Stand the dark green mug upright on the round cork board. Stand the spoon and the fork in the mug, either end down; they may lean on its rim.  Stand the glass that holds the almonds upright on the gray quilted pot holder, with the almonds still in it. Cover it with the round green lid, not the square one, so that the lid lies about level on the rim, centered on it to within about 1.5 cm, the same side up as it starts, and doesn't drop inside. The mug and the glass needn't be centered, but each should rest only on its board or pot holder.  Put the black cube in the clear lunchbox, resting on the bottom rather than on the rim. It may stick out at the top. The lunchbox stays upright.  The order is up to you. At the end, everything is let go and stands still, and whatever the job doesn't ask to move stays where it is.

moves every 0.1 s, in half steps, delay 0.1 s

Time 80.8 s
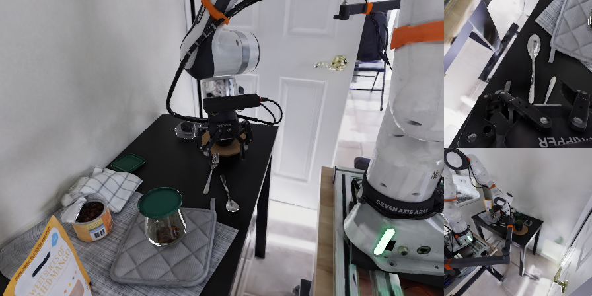C533 R497619407509592463403500477083e549469375

R482500498494506500500
R482494497496504501500
R485494493495504503500
R488494492495504503500
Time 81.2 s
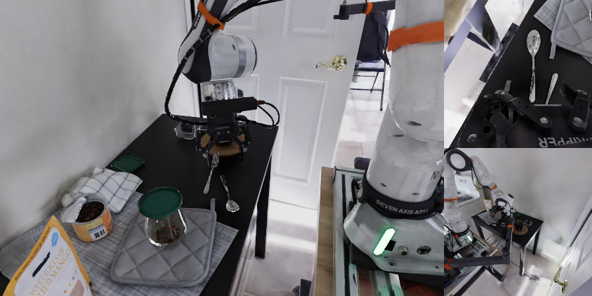C533 R496621409509592462402501480083e547471377

R490496493496502501500
R494496494
R497498497
hold
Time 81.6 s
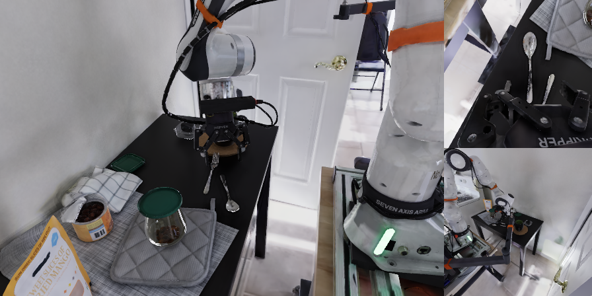C533 R495620408508592461402500481083e547471377

hold
hold
hold
hold
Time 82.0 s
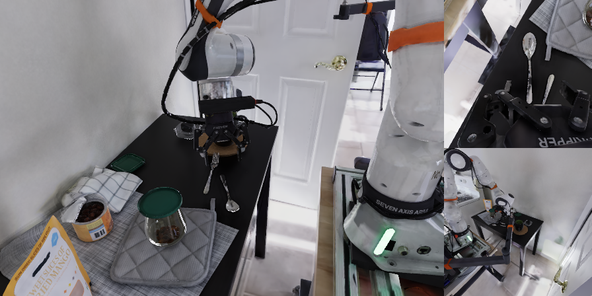C533 R495620407508592460402500481083e546471377

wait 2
R500500500500500500460
R500500500500500500460
R500500500500500500460
R500500500500500500460
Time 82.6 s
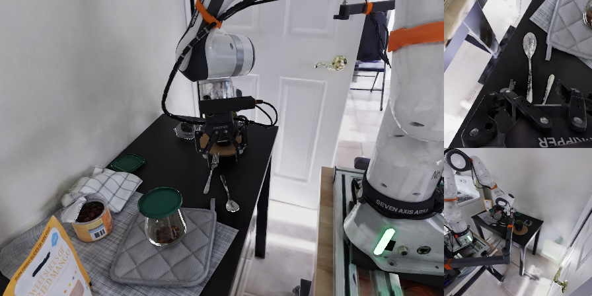C533 R495620408508591460402500481071e546471377

R500500500500500500461
R500500500500500500470
R500500500500500500479
R500500500500500500488
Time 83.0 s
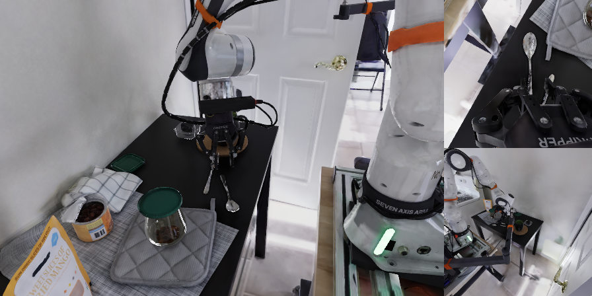C533 R495620408508591460402500481032e546471377

hold
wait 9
R500512500
R500522500
R501544498
